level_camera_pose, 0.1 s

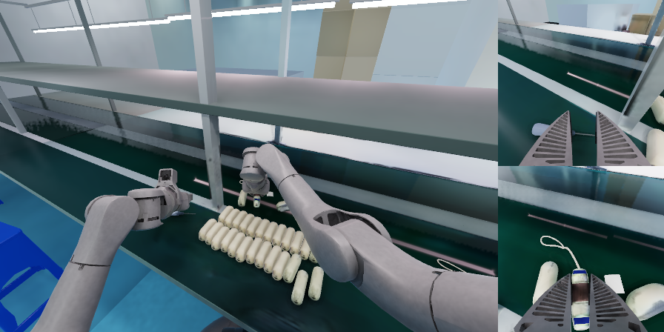R 37 552 705, 7 80 60, 99 0 -12, 30. L -253 492 609, -8 58 81, 100 0 10, 43. Base. Camera 603, 0 50 86, 100 0 0
R509638426507580560599500488030 L437623402492558581600500510043 B500500500

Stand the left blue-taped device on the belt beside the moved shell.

R509640427507581559599500488025 L437623402492558581600500509044
